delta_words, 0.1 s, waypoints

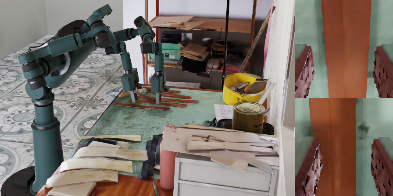R -66 844 2037, 19 98 -5, -25 0 -97, 23. L 57 842 2019, 0 100 0, -26 0 -97, 28. Camera 891, 0 38 92, 100 0 0

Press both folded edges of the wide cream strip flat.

R right 10 up 10 near 30 tipaway 0 open 37 L right 20 up 10 away 30 ccw 1 open 33
